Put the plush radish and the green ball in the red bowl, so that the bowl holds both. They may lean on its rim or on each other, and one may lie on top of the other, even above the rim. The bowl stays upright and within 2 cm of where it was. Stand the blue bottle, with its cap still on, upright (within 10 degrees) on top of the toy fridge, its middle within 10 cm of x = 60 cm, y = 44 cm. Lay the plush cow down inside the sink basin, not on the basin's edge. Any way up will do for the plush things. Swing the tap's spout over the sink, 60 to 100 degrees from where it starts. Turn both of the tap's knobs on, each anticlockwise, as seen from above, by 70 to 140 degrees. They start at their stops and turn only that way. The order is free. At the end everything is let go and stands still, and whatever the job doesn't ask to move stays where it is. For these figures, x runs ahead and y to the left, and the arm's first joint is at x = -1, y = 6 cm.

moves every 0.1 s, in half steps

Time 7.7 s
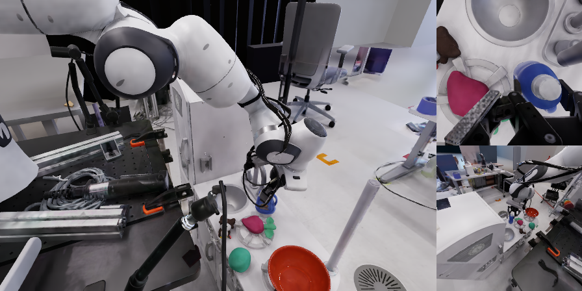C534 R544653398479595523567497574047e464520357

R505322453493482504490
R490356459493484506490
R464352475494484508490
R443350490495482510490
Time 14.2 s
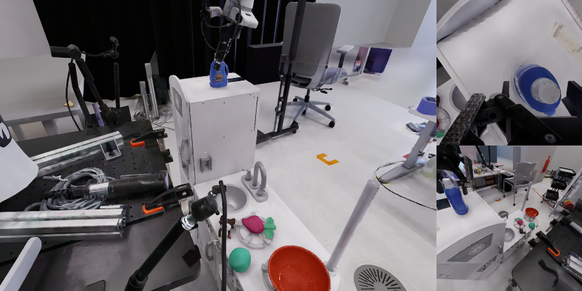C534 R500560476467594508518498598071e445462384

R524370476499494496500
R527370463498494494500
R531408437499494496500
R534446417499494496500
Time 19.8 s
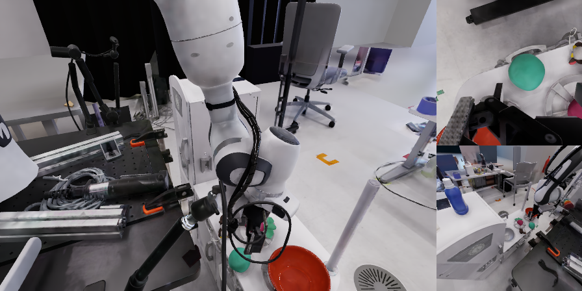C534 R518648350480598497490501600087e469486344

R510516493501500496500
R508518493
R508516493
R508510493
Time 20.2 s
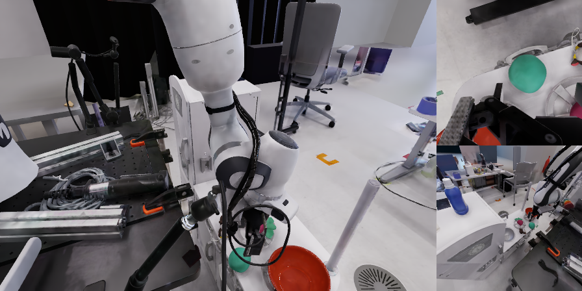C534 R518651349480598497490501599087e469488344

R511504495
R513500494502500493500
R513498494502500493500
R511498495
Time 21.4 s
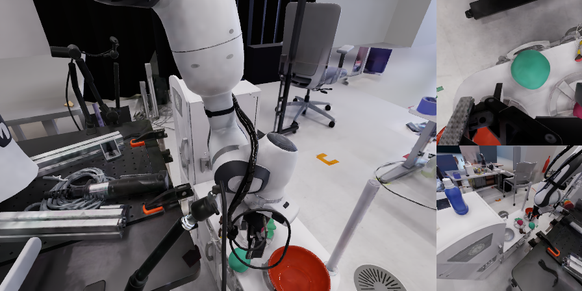C534 R519652349483599497490501599087e470489344

R499496502
R500496500
R500496500
R500496500
R500496500
R500496500
R500496500
R500496500
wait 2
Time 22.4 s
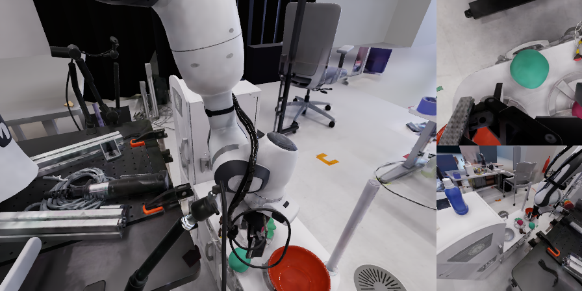C534 R519651349483599498490501599087e470489343

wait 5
R496516499
R493532498
R489560497499500502500
R486588496
R490606495
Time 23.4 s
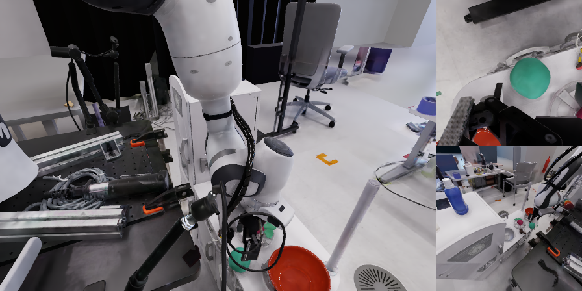C534 R516656348481598497490501599087e470492343

R498606494
R507600496
R513580496
R518564497
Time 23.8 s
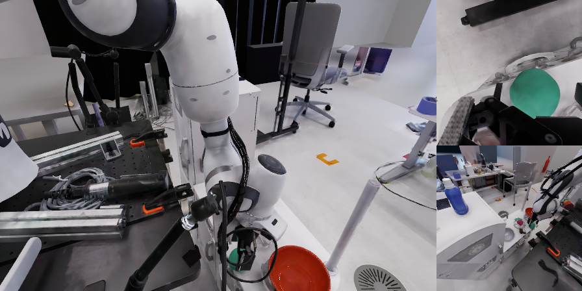C534 R513666348480598497490501599087e470501343

R520546498
R520534498
R520526496
R516524497
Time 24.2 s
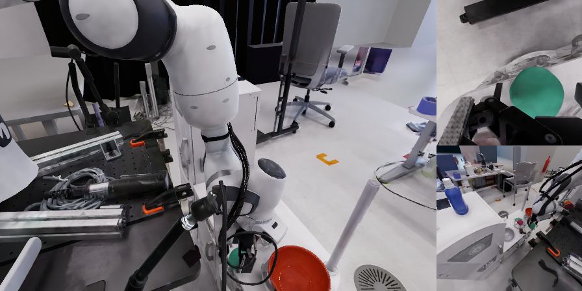C534 R514669348481598497490501599087e470505343

R513522496
R510516497
R508510498499498498460
R505502496498498499460
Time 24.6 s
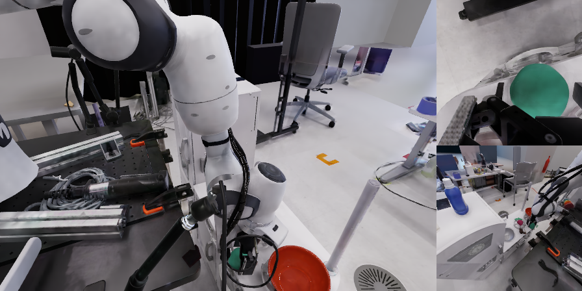C534 R515671348482598497490501599079e469508343

R503498497498498499460
R499494498498498501460
R498494501498500501460
R496496501500500500460
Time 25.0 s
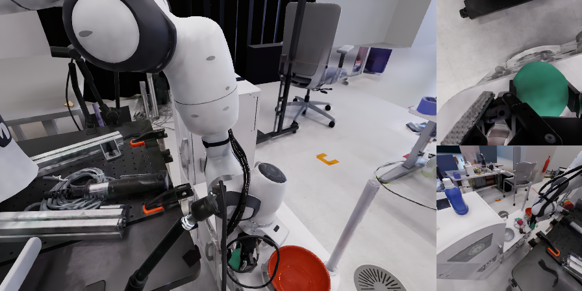C534 R516672348483598497489501599057e469508343

R496496501500500500460
R496496501500500500460
R496496501
R496496501
R496496501
R496496499
R496480499498500501490
R498464501496498501490
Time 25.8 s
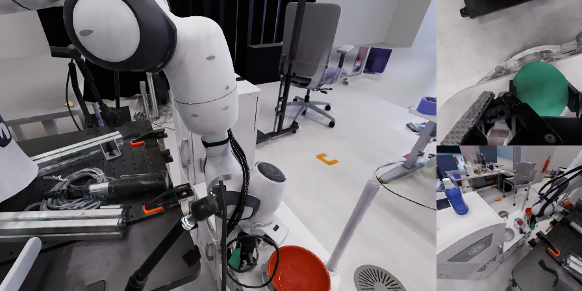C534 R516671348483598497489502599057e469507344

R502424501494496500490
R507388502491494498490
R509352502487492498490
R504328501484492496490
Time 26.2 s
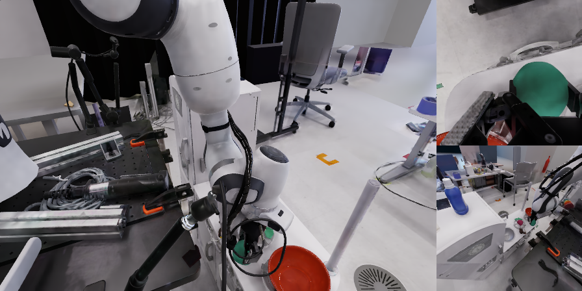C534 R519659348486599492484506599057e469496348

R510334491483492499490
R513348481483494499490
R527390463485494500490
R541430448486496502490
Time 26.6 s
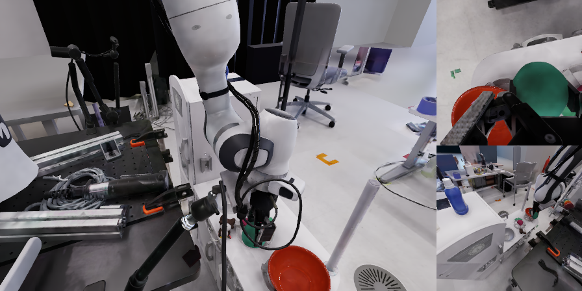C534 R525639346490598484480514597057e467480353

R552460441487496504490
R561484438488496503490
R574496441488494503490
R584506444490492501490
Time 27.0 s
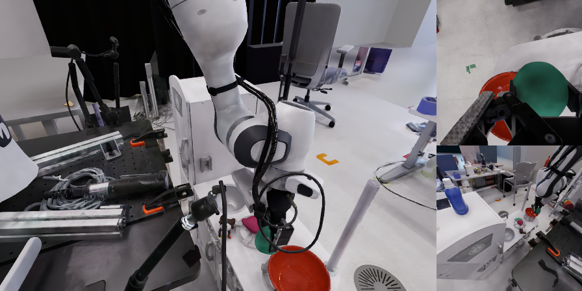C534 R533633337491597478478520596057e467479352

R589518442490492501490
R593528439490492501490
R593534439490492503490
R579560450488490503490
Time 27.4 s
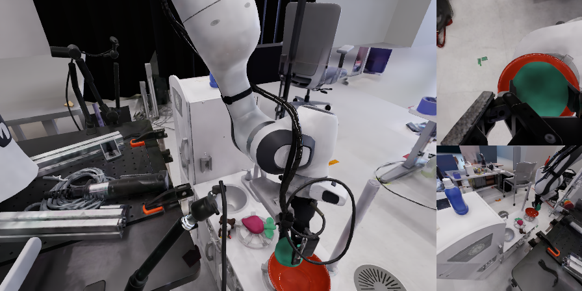C534 R544634329492596473475525594057e468486350

R567584459488490501490
R554598470488490501490
R538604481490490501490
R528594488490492501490
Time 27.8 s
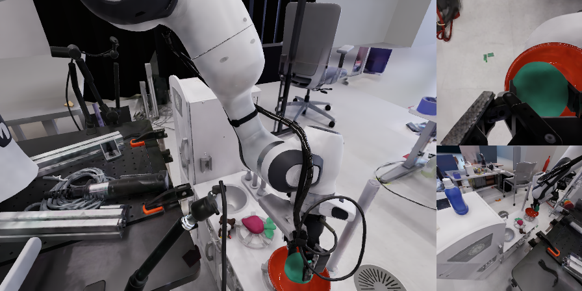C534 R549645326493594468471529591057e469500349

R522580491492494500490
R521564492492496500490
R519550494494498500490
R517540495494500500490
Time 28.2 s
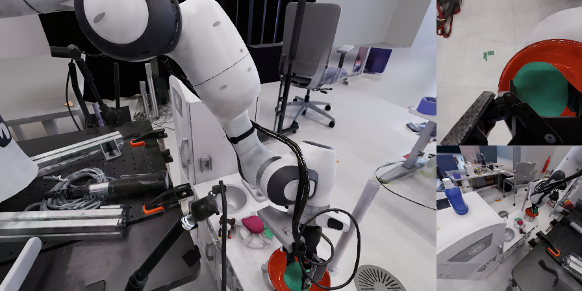C534 R550653325495594466468531590057e468510348

R515534494
R513526494
R511524495
R508526493496502499490
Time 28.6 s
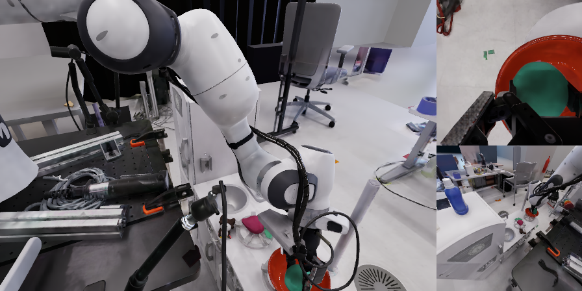C534 R551656325495593465468532589057e468515348

R507528494
R504526493
R504520493
R507514494
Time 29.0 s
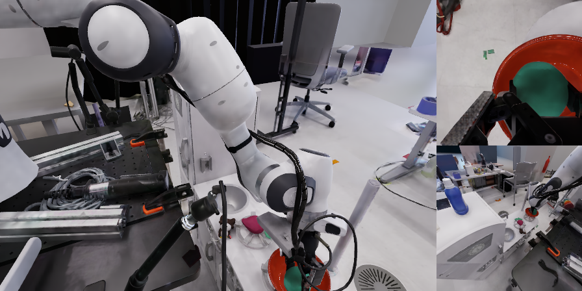C534 R551658325496593464467533589057e467517348

R507510494
R507508494
R504508493
R507508494
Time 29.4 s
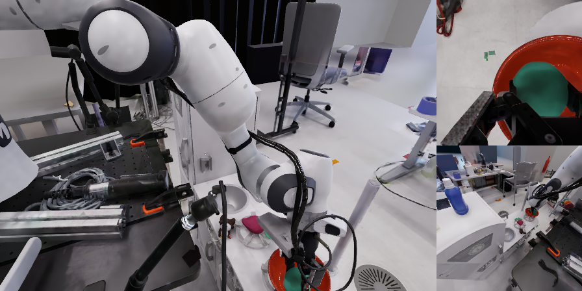C534 R551659325495593463468533589057e467519348

R510506497
R510502499
R506500500
R503498503
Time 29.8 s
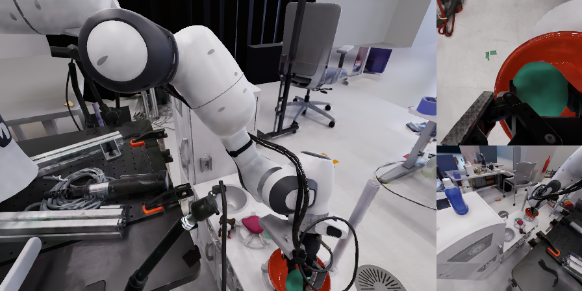C534 R552660324495593463469534589057e466521347

hold
R497498503
R497500503
R497500503
R497500503
R497498503
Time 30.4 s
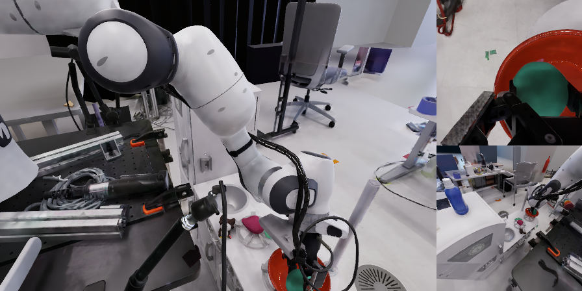C534 R552660324495593463469534589057e466521347

hold
hold
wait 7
R498498499499500502519
R498496499498500501519
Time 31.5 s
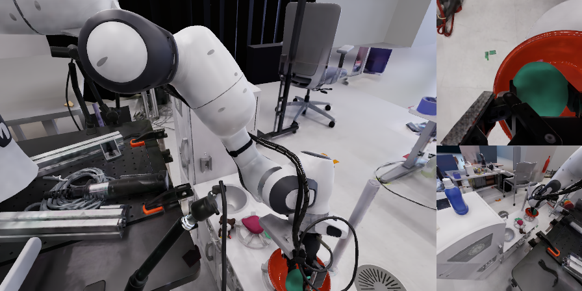C534 R552660324495593463469534589060e466521347

R498496501498500501519
R500496500500500500512
R499482504502502499500
R500470508503504497500
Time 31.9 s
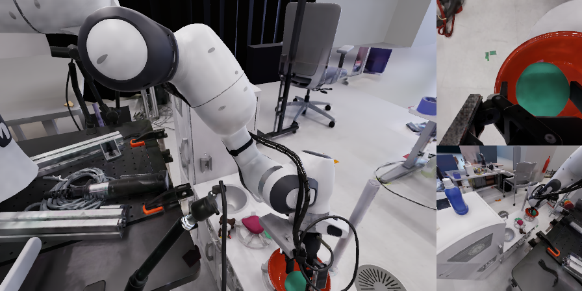C534 R552659324495593463469534589076e467519347

R501438516509512495500
R501412525514518490500
R490410545519524488500
R475416564522526489500
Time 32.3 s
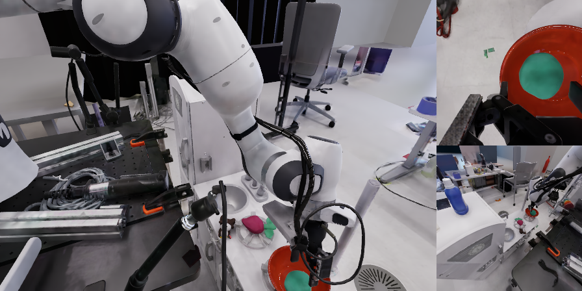C534 R554648328496595468477530592076e469508348

R457448579522526491500
R447474589521526492500
R445494589518526491500
R447506589516526491505
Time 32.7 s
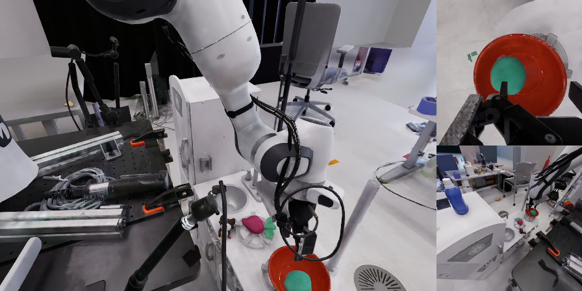C534 R548644342496598478488521597076e469496351

R452508585516524491505
R458508583516524491505e495474518
R461506580516524491500
R463506580516526491500
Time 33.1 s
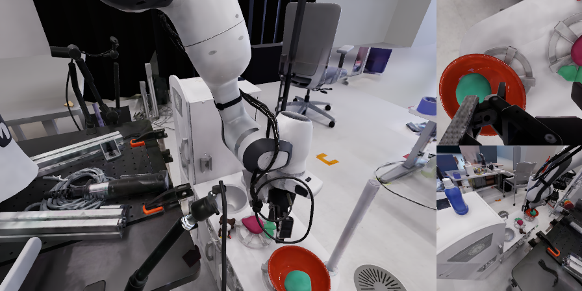C534 R540646356497599487498513599080e468493354

R466506575517526493500
R477504549511520495500
R483504541509518495505
R487504535508518493505
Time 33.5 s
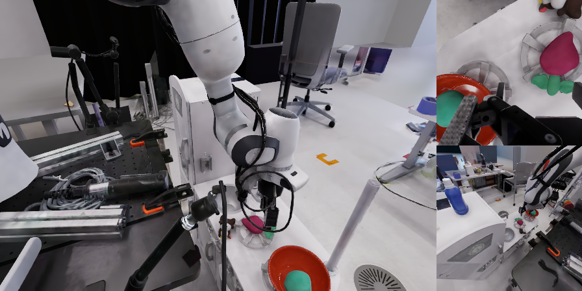C534 R535646366497600493506507600084e468491356

R489504534508518493500
R488504531507516494500
R492504523507514494500
R495504518505512494500
